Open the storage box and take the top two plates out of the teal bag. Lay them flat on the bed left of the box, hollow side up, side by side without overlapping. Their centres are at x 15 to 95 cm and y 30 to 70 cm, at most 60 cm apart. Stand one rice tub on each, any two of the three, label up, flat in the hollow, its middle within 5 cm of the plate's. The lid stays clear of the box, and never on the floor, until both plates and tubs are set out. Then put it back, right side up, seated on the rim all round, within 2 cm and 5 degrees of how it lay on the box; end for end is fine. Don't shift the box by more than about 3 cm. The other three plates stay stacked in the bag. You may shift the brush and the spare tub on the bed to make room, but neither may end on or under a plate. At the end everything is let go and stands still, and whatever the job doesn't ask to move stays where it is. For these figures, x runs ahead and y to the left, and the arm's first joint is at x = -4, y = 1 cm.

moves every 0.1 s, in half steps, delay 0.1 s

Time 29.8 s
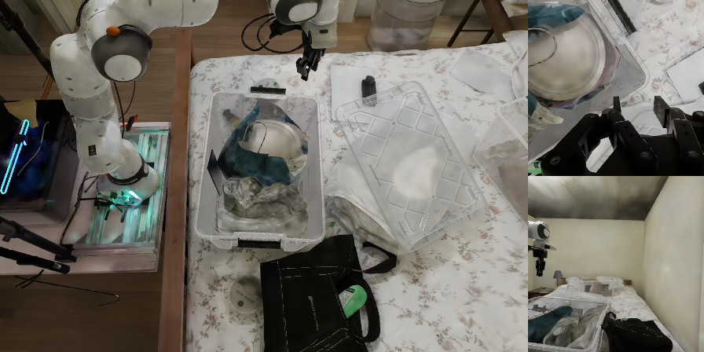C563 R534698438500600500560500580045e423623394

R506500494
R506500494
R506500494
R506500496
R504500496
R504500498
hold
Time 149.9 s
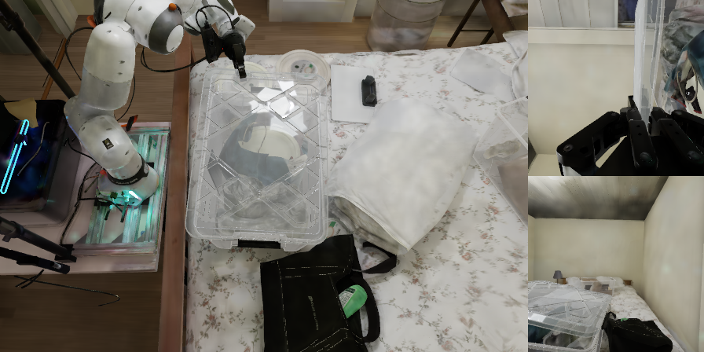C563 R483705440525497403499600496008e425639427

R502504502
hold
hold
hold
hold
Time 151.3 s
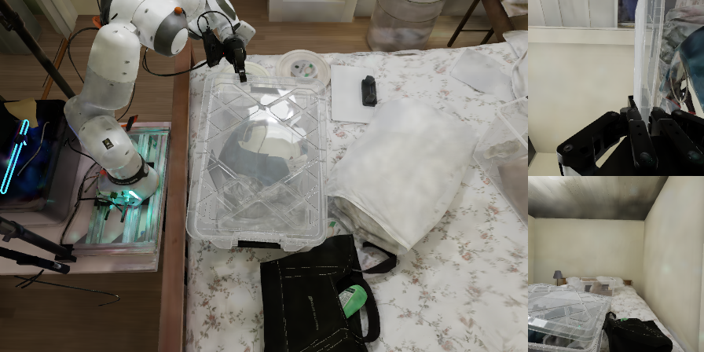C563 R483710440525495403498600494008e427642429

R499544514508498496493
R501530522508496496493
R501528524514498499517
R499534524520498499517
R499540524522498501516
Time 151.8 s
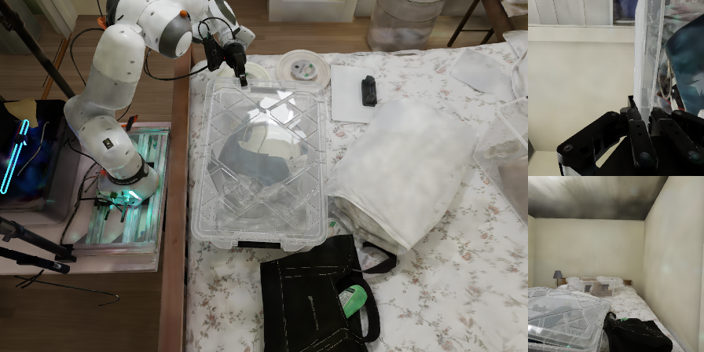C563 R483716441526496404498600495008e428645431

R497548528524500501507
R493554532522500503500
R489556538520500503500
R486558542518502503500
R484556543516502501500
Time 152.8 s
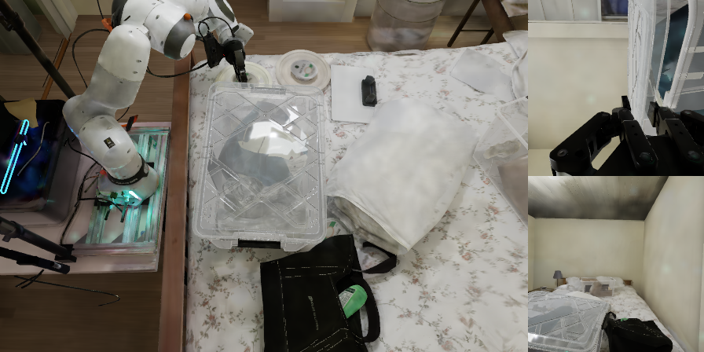C563 R483723451528502404498600502025e429651436

R484528551510504500500
R488522554510504500540
R494516554510504500540
R512496552510504502540
R532480549508502504540
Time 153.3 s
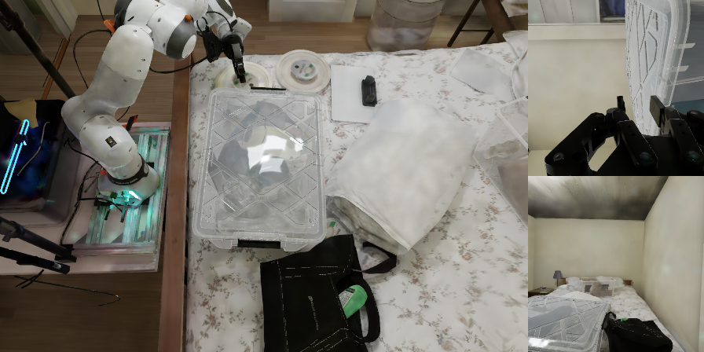C563 R481723458528503404500600503040e428655440

R546468546508502504536
R554462544508502504526
R547472540508502506517
R541482537508500506508
R525502531508498506500
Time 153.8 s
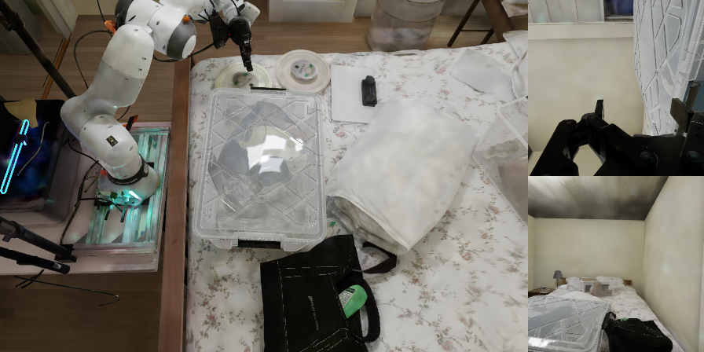C563 R488712464526503403500600503081e427657442

R515516525506498506500
R509524518506498504500
R507526516506498504500
R507526514506498504500
R510526512506496504500
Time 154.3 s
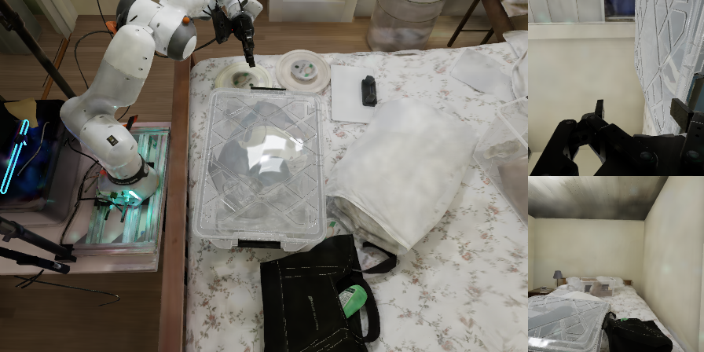C563 R490710466525504403500600504081e427659443

R508522512506496504500
R508520508506496504500
R506514506506498502500
R504508502
hold
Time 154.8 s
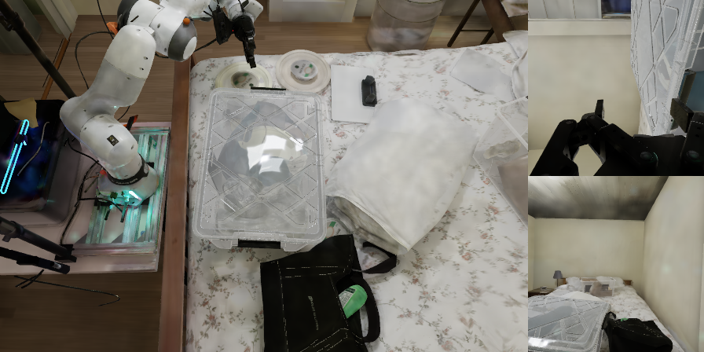C563 R491713467527506404499600505081e427660444

hold
R496502498
R496500498
hold
hold
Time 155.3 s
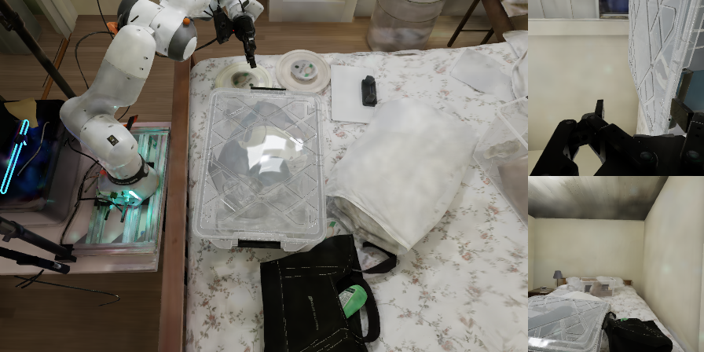C563 R491713467526507404498600507081e427660444

hold
hold
hold
hold
hold
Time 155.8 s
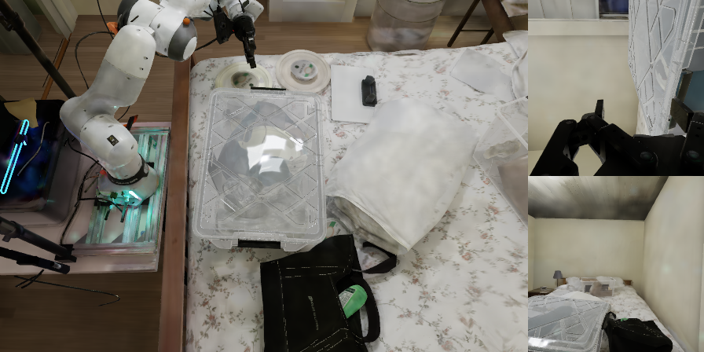C563 R491713467526507404498600507081e427660444

hold
hold
hold
hold
hold
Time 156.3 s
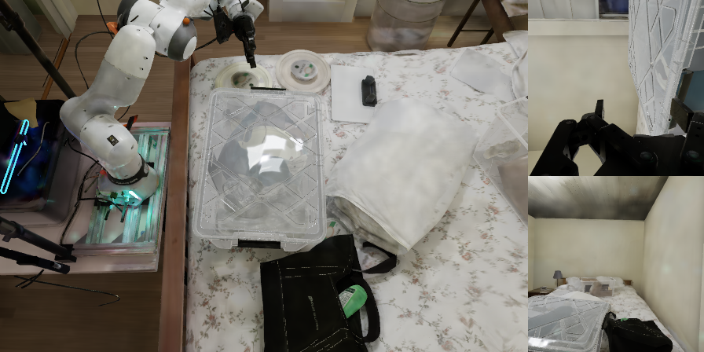C563 R491713467526507404498600507081e427660444

hold
hold
hold
hold
hold
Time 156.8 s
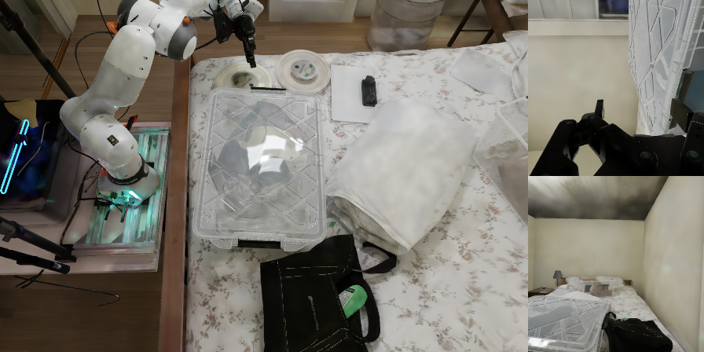C563 R491713467526507404498600507081e427660443

done
